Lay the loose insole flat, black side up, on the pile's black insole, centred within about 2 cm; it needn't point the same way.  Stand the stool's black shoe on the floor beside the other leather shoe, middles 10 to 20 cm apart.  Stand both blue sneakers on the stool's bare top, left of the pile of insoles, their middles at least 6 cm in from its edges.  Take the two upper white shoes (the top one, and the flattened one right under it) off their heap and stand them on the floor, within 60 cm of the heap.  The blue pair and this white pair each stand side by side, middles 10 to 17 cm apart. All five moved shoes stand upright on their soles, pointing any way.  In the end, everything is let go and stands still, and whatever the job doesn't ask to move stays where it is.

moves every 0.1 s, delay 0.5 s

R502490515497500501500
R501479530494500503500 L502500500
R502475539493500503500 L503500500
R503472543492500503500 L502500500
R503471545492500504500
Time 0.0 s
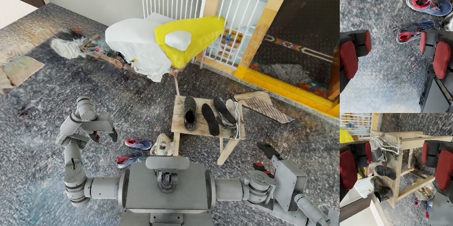C558 R627733329498564577498577436106e665715234 L395799383498600497600502498106e359735355

R504472545491500504500
R504476538493500503500
R503480531494501502500
R501488517497501501500
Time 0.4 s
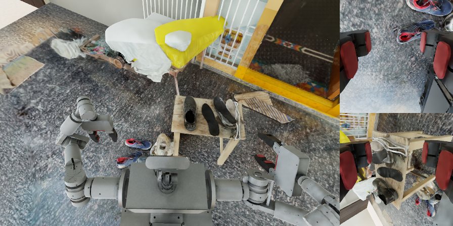C558 R628726339497569572497572431106e664703234 L395799383498600497600502498106e359735355

R500496506
R499498501
R499498501
R499498501
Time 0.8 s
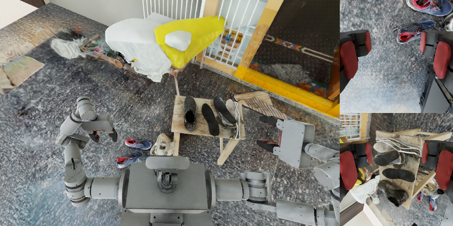C558 R631714358494579561494561421106e656676244 L395799383498600497600502498106e359735355

R500497501
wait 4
R498500501499500501500e500498502
R492502504497500501500e496491507
R485505507495501501500e491482514
R477507511492502502500e487474523
R468511515490502503500e482468533
R460517518488501503500e479466541
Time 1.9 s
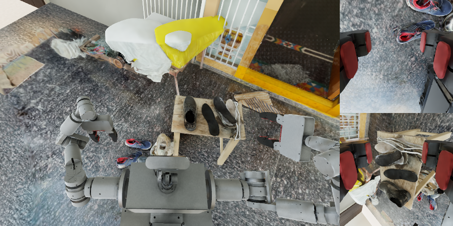C558 R631712361494580560493560420106e654669248 L395799383498600497600502498106e359735355

R453524518486500503500e476467550
R446530518484500504500e474471558
R441535515484500504500e473477563
R437540511483500505500e473485565
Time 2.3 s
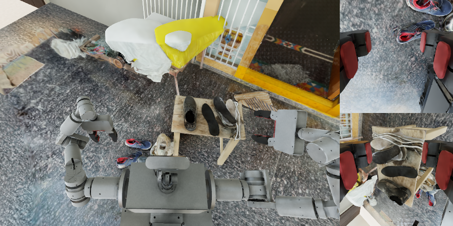C558 R623715365492584553490552415106e650662255 L395799383498600497600502498106e359735355

R436542505483499505500e473492565
R439541500484499505500e475499560
R444539495485499505500e477504554
R453533493487500504500e481507545
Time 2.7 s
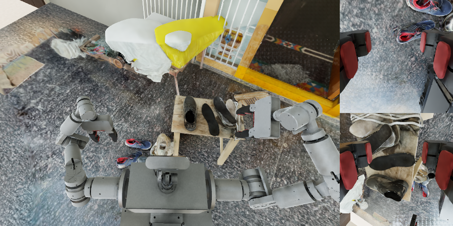C558 R602725373487593535487533407106e641649277 L395799383498600497600502498106e359735355

R464524492490500503500e485507534
R479513495494500502500e491505519
R493506498e497502508
hold
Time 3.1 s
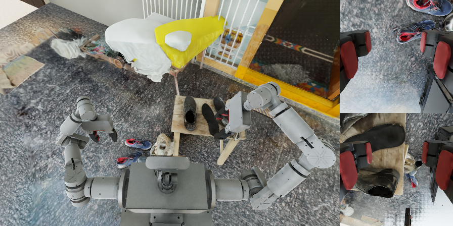C558 R579740375480597514486512402106e632646300 L395799383498600497600502498106e359735355

hold
hold
hold
R495504500
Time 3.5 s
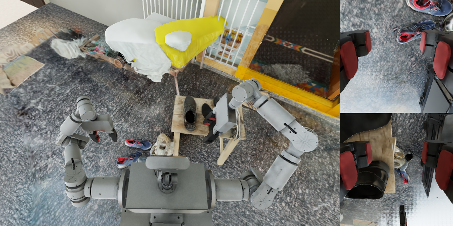C558 R563751373475597499486496401106e626648315 L395799383498600497600502498106e359735355

R491509500500499500500
R490510501
R492508500
R491506500500499501500
R488506500e498502506
R487506499
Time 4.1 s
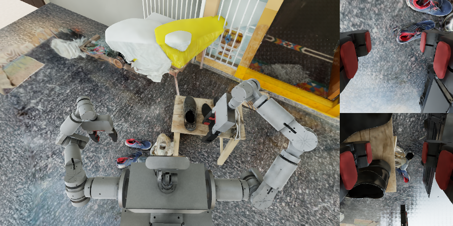C558 R562751374475597500485496401106e625648315 L395799383498600497600502498106e359735355

R492504500
R491502499
R488501498
R486500498
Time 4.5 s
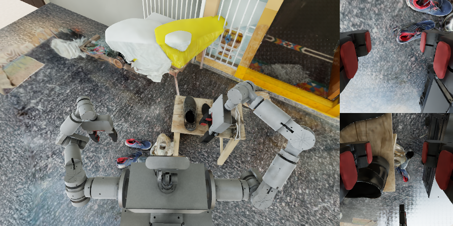C558 R558754374474597500487496401106e624649317 L395799383498600497600502498106e359735355

R492500499
R491500498
R488500497
R486500497
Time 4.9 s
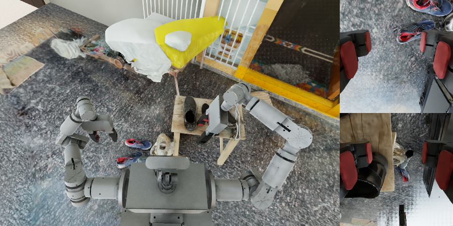C558 R554756374474597500487496401106e622649318 L395799383498600497600502498106e359735355

R492500499
R504487499
R513474498
R527471496503504500500
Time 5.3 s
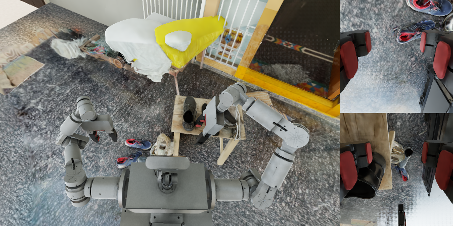C558 R550757372475597499486496401106e619648319 L395799383498600497600502498106e359735355

R538471496505509500500
R542470496505510500500
R543472497505510500500
R543472497506511500500
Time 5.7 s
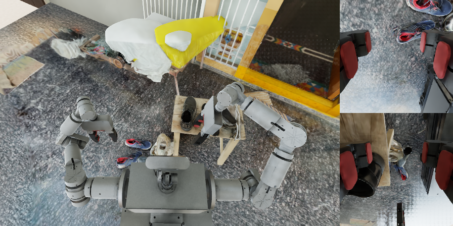C558 R548753371475597499487495401106e618648317 L395799383498600497600502498106e359735355

R543473497506511500500
R542473497505510500500
R543473496505510500500
R537478496505509500500
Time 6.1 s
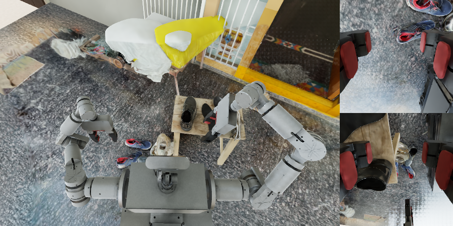C558 R563740370475596509476502403106e627645304 L395799383498600497600502498106e359735355

R529481498504508501500
R515490498502504500500
R504498499
Re504502502
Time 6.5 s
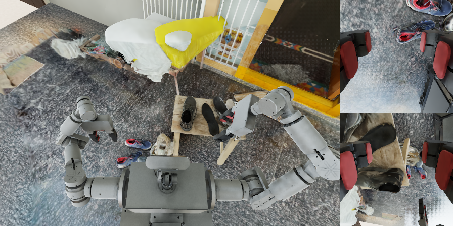C558 R581729368478595520461510408106e636646290 L395799383498600497600502498106e359735355

Re504502502
hold
hold
hold
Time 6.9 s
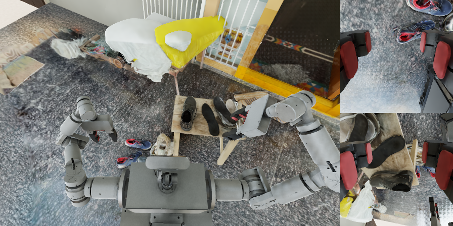C558 R591722367479594527453514413106e640648282 L395799383498600497600502498106e359735355

L500501499e498501499
L502505495499499497500e493503494
L505509491497498493500e486506488
L506512486496498490500e479507481
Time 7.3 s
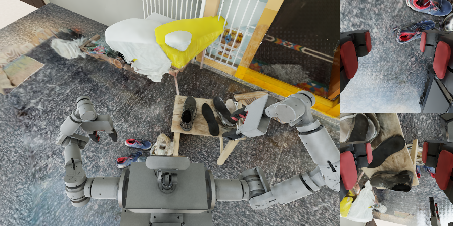C558 R591722367480594527453515413106e640648282 L395799383498600497600502498106e358735354

L507513484496497488500e474507474
L508511483496495486500e470506468
L509507485497494485500e468503463
L508502489499493485500e467498458
L506495494501492485500e467492454
L503487501504491486500e470484451
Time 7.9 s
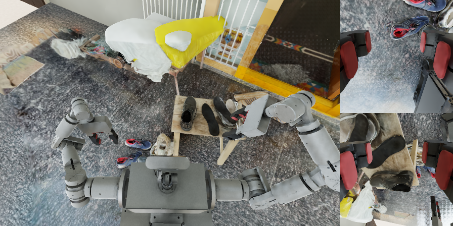C558 R591722367480594527453515413106e640648283 L397802380507600494600493500106e353737350

L500480509506491488500e473476450
L498473516508492490500e478466454
L498466523511492492500e483459456
L499461528512494495500e490452462
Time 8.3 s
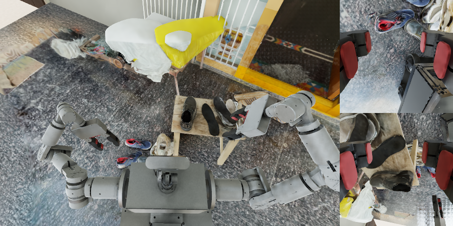C558 R591722367480594527453515413106e640648283 L400806374529595491595472509106e340738335

L504459531513497497500e497446472
L511456535514499499500e504444480
L521458535514502500500e510441490
L533460534514505501500e516444500
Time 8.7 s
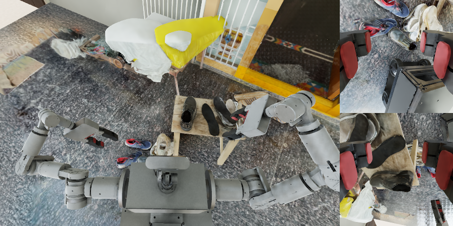C558 R591722367480594527453515413106e640648283 L401795379548587507586451517106e327726314

L542465532512506502500e521447508
L553472526510508502500e525451516
L559479520509509501500e527458519
L563486515508510501500e528464522
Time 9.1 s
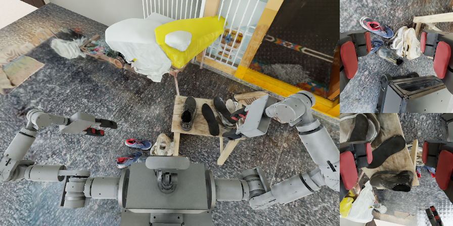C558 R591722367480594527453515413106e640648283 L404777393552581526583444509106e326704303

L564493508506510500500e528471524
L561498502504509499500e527477524
L554500499503508499500e524483521
L543504496502507500500e520488519
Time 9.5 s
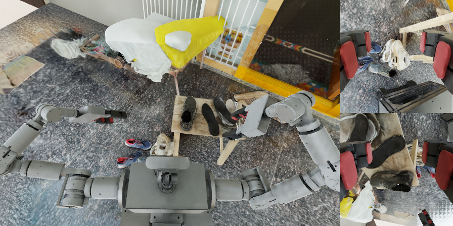C558 R591722367480594527453515413106e640648283 L424762406554577535583446491106e335682306

L532503497501505499500e514493513
L519503497e508496508
L508502498e503499503
hold
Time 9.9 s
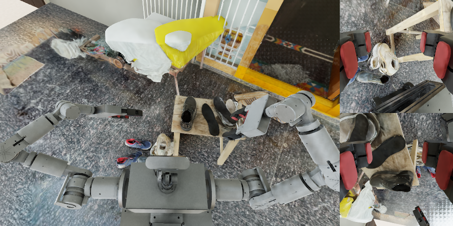C558 R591722367480594527453515413106e640648283 L450759408559573534581447475106e346671314

hold
hold
hold
L499500502501500501500e502499501
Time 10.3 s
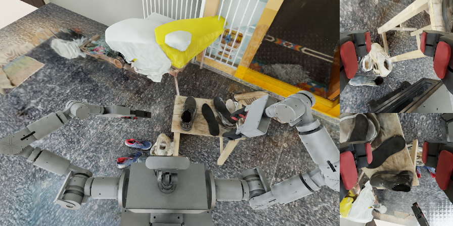C558 R591722367480594527453515413106e640648283 L461760407562572531578446469106e352668319

L498496509502500504500e508494503
L497490519503499507500e518488506
L499485526504497509500e527482509
L505478530505497511500e537479510
L513472530506497512500e545478512
L524468529507497512500e552479512
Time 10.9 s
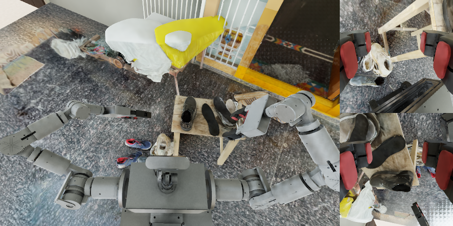C558 R591722367480594527453515413106e640648283 L461760408561573532579448469106e353667320

L537465524507498511500e558483512
L551464516507498509500e563487511
L563469505507498508500e565492509
L570476496506498506500e566498507
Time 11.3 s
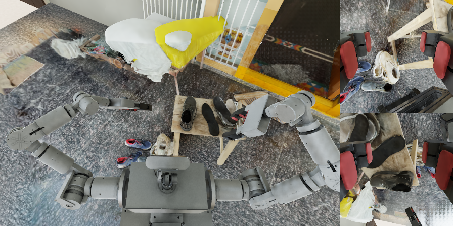C558 R591722367480594527453515413106e640648283 L462751419549578540587461469106e366660323

L574484486504498504500e565503505
L574493476502499502500e562508502
L571502469501499500500e557511499
L563508467500498499500e550514498
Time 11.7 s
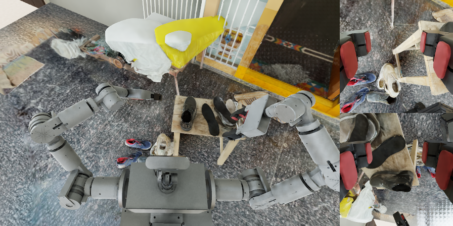C558 R591722367480594527453515413106e640648283 L481735428536579550592478469106e391653327

L553512468499498500500e545516498
L542513471498499500500e536515497
L528512478498499499500e524511497
L515508487e513506498
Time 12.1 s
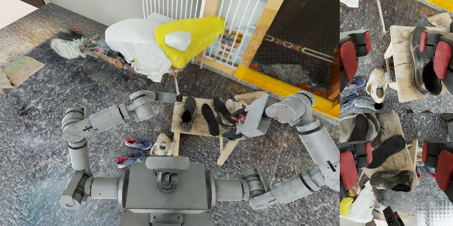C558 R591722367480594527453515413106e640648283 L512729420532577556594483471106e418655328

L505503495e506503499
L501500499
hold
hold
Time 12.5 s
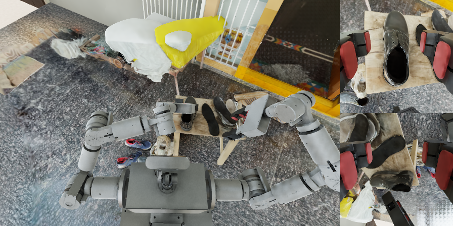C558 R591722367480594527453515413106e640648283 L532733408531578555594481473106e434660327

hold
L500513505e501505507
L502540511e499513520
L508559509500501500500e498520528
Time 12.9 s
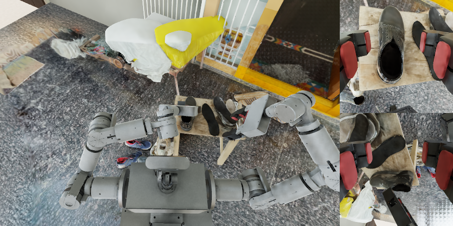C558 R591722367480594527453515413106e640648283 L535734405531578555594480474106e437661326

L510548501499502500500e499518522
L505522499e500509510
L502504500
hold
hold
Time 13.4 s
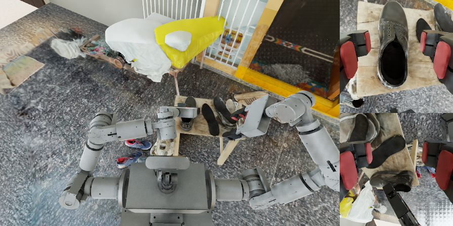C558 R591722367480594527453515413106e640648283 L536745408531578555595480474106e436664331

hold
L500501500
L500502500
L500501500501500500500
